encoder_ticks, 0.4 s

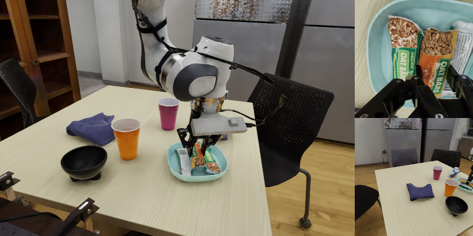R joints -32 43 7 -116 10 162 -70, 553 -231 50, 13 10 -99, -54 84 1, 39. Camera -3 -340 435, 86 27 -43, 32 -95 4
1689,2532,2127,732,2156,3894,1253,39

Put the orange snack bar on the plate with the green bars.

1696,2554,2118,746,2143,3904,1246,0
